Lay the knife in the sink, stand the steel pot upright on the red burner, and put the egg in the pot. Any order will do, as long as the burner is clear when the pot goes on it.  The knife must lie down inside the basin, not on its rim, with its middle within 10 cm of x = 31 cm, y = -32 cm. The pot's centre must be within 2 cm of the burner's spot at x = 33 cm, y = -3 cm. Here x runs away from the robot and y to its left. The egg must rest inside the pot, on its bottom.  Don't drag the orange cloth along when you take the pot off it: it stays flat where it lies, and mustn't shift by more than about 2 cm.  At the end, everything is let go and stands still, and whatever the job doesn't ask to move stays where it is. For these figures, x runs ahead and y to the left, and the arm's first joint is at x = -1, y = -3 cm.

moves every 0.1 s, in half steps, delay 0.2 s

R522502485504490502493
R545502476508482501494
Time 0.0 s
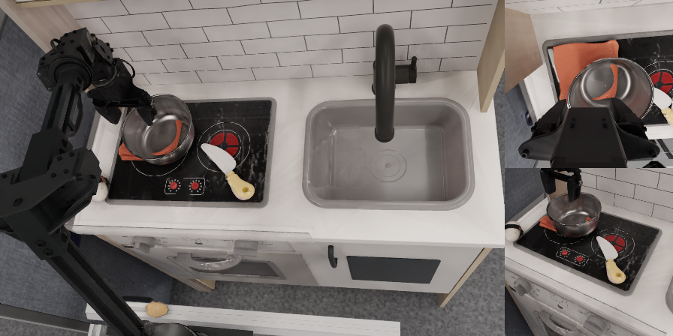C563 R418658345499599490401501517056

R576500455514462504500
R606496446524446506500
R621496437527444507500
R622496435527440507500
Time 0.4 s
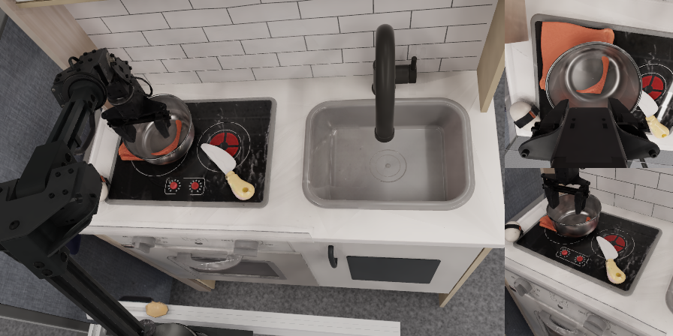C563 R427661337498600494400498491051

R617506437525450507500
R611518441523460508500
R584524456514482504500
R560524472506502501500
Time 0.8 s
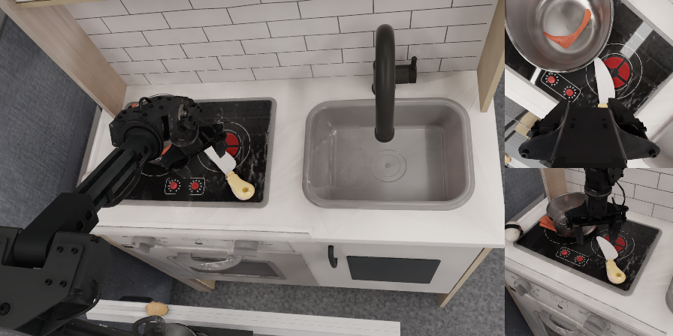C563 R448663324491599507418497443051

R529514489
R512506498
R506500502
R504500502
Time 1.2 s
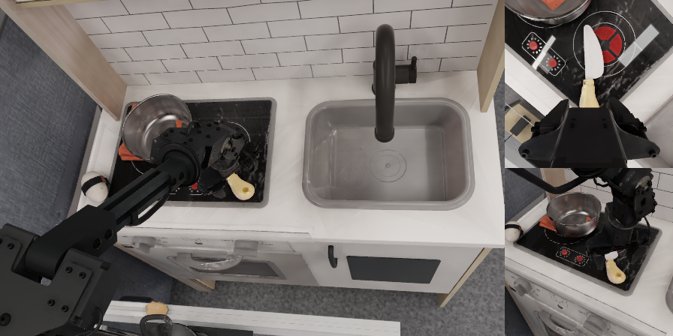C563 R457666319489599511421498439051

R504500502
R504500502
hold
hold
hold
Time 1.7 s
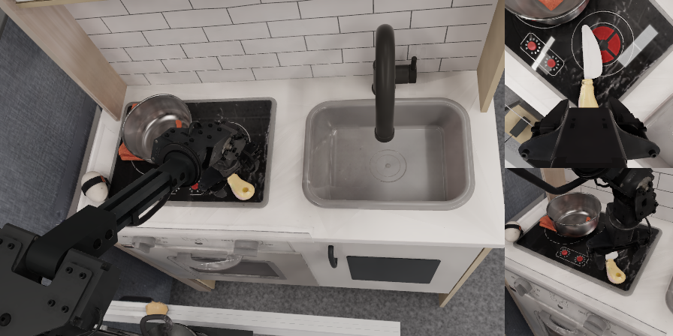C563 R458666319489599512420499439051

hold
R498524504
R495546507
R493550501497500501494
R491544500495498502494
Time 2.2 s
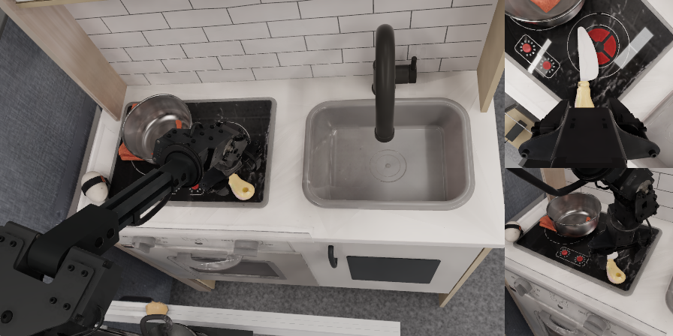C563 R458669321490598515420501441051

R494526499495498502460
R494512499497498501460
R495502502500498500468
R495502502500498500472
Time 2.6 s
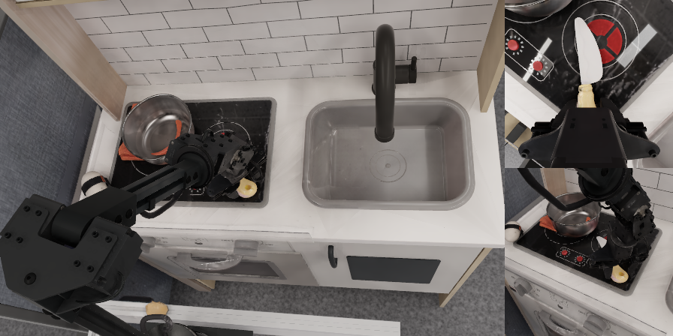C563 R458675321489599513419499441031

R496504500497498501472
R496502500497498501472
R499476497
R502450494
R505442493
R512438498506500496490
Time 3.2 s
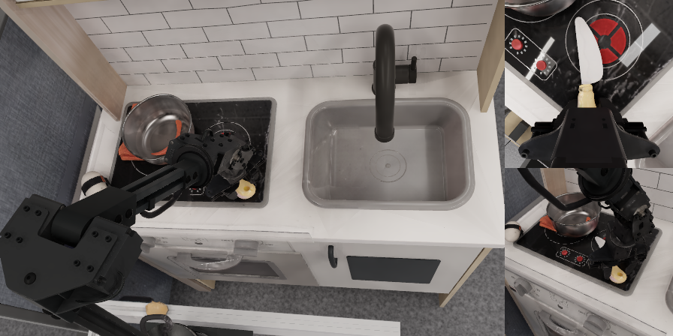C563 R457674319487599510420496440029

R510460502506502496490
R509480504504502495490
R510490502
R508490501
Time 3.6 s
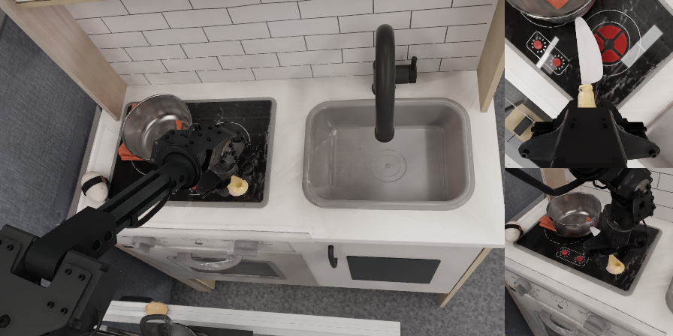C563 R457666318487599510421496439029

R508490501
R508492501
R506494501
R503496499
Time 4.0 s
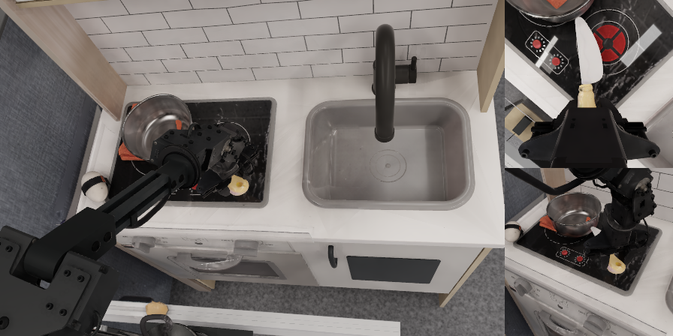C563 R457666318488599510421497439029

R502496501
hold
hold
hold
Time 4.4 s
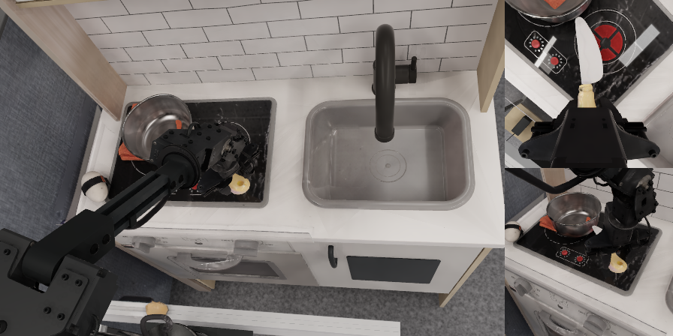C563 R457665318488599511421498439029

R523494503500514500490
R543488506500526500490
R560488508500550500490
R562496507499568502490
R560502507499570502490
R557508505497570501490
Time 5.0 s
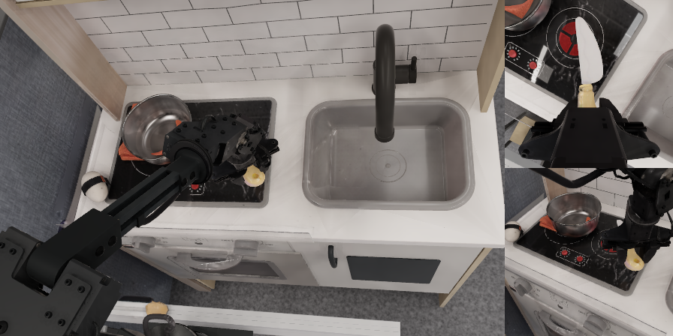C563 R466662320493599515407499463029

R552510505497570501490
R550510506500570500490
R551514507500568500490
R551516507499568502490
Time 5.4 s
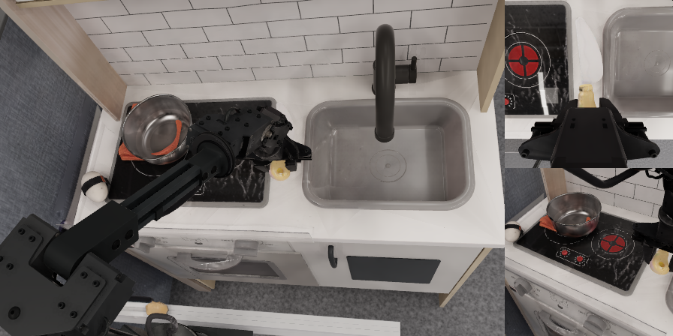C563 R478661322503599516403499523029

R550526506497570501490
R547536507497568501490
R544556508497564501490
R542570509497562503490
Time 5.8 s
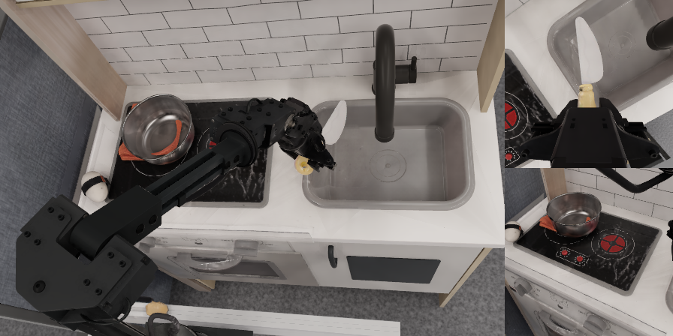C563 R487663323510599513424499565029

R533598510497534503490
R528618510497506503490
R516608503496500505490
R513588499496500505490
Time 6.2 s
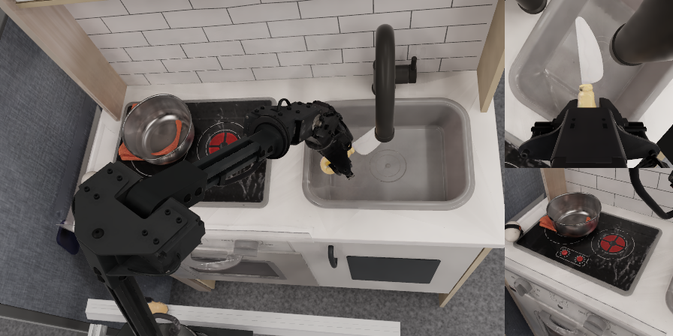C563 R496678327515598510449499586029

R509560500
R504542500
R501526498497500501514
R498518499497500501514
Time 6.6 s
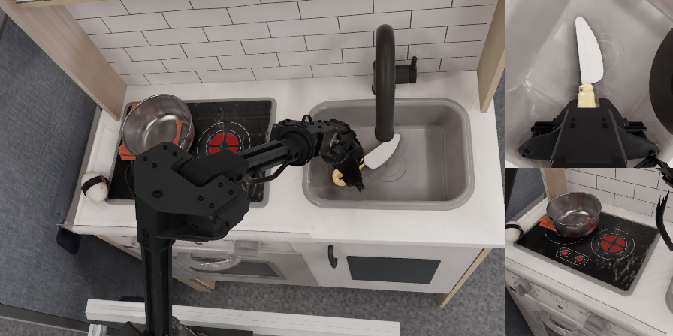C563 R498689327514599508450499587029

R499514497499500502511
R498512499
R496512498
R496512498
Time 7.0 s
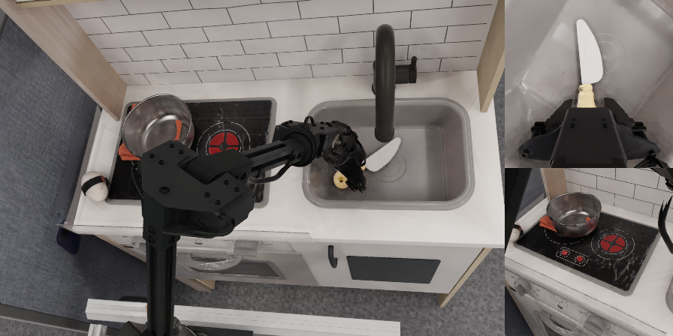C563 R499690328514599508450500587041

R496512498
R497510497
hold
hold
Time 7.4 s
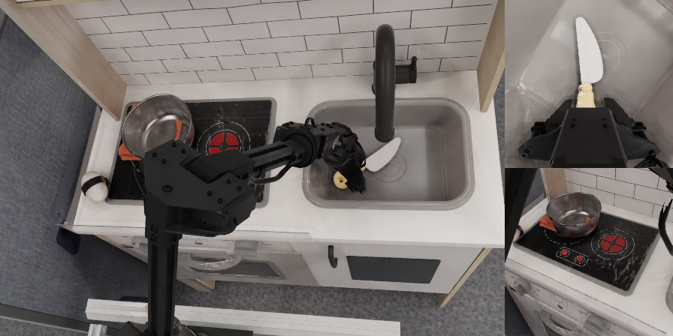C563 R499691327514599508450500586041

hold
R494480498
R489456495
R480418491
R474384491
R461372494504496500500
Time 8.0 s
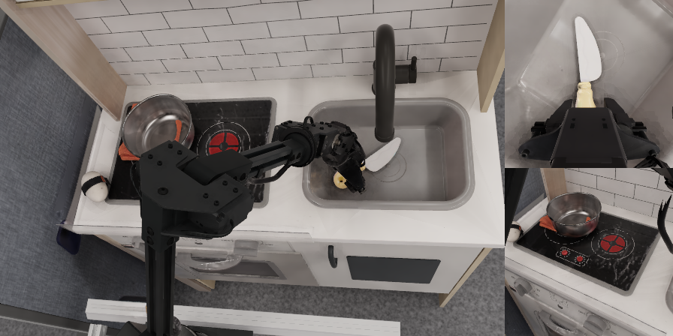C563 R498688326513599507450501587041

R449372497504490502500
R415402509503478508500
R391432520506472511500
R368464523504466517500
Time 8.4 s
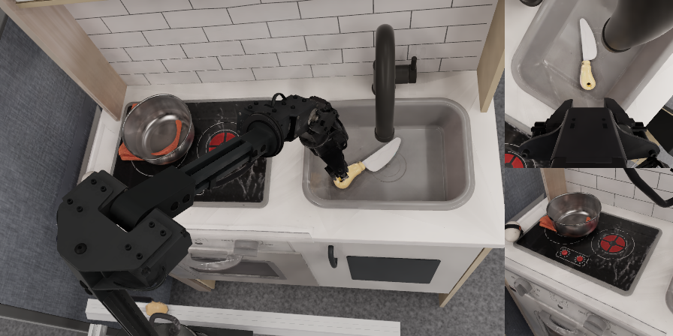C563 R491665324511599507449500586041

R359480528503460519500
R357486528501460518500
R358488526502462516500
R364492522503466514500
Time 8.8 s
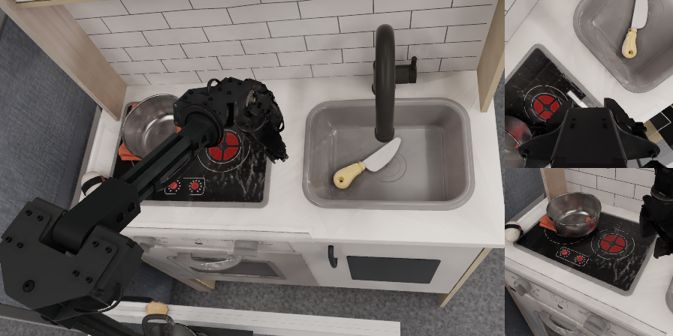C563 R467659329497599510433491573041

R374496519501472513500
R406500511499482508500
R432504505499492502500
R462502501
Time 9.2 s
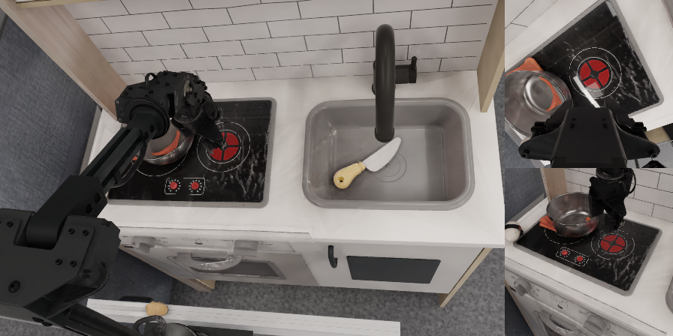C563 R444659334486599510421483558041

R482500501
R494500499
R494500498
R494500498
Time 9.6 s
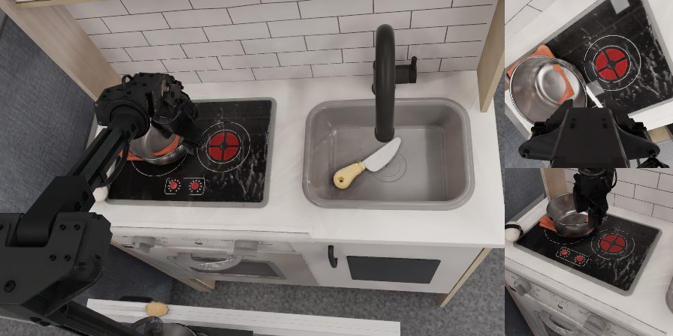C563 R438659334485599509420483557041

R494500498
hold
hold
hold
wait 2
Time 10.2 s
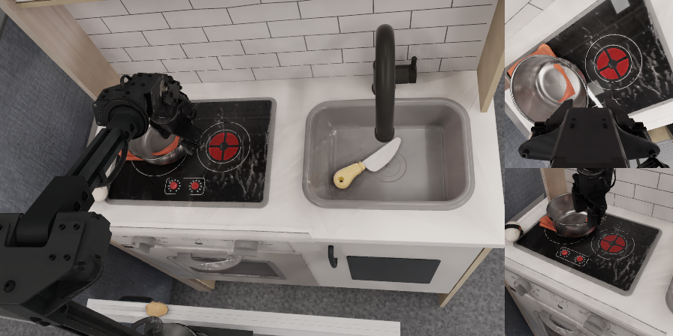C563 R437659334485599509420483557041

R497524503
R495548507
R492552503497498501489
R491546496493498501489
R493526495496500500463
R496512494497500501468
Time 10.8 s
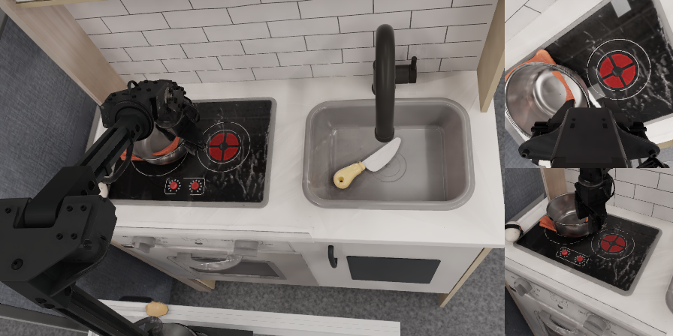C563 R437665336486598511420482557035

R500504496499500502483
R499504497497500501495
R499504497497500501495
R499504497499500502495
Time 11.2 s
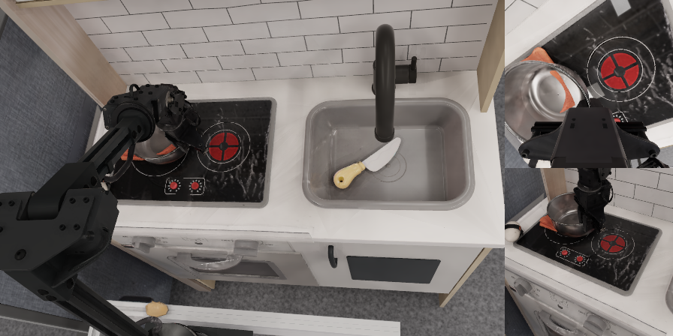C563 R436667336486598511420482557005

R499486497
R499466497
R501458498
R503456503
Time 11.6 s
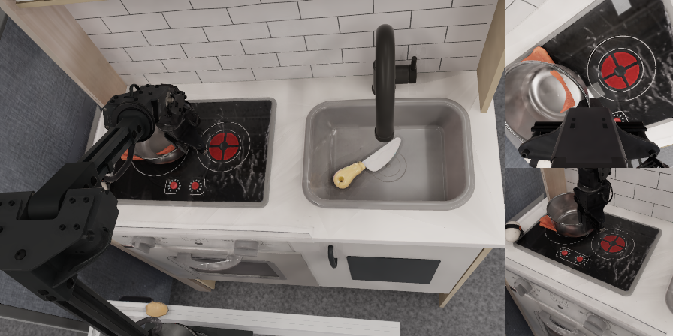C563 R436666335485598509420483557005

R504466506
R502476510507500499495
R504486506
R504488506
